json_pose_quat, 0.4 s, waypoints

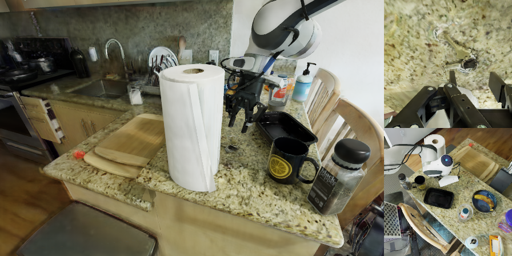R 577 169 72, -5 33 -94, -100 -10 2, 46. Camera 248 589 388, 69 -50 -52, -60 -80 -3
{"arm": {"position": [0.577, 0.169, 0.072], "rotation": [0.108, -0.729, 0.663, 0.131], "gripper": 0.046}}

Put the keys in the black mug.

{"arm": {"position": [0.599, 0.157, 0.067], "rotation": [0.054, -0.866, 0.488, 0.098]}}
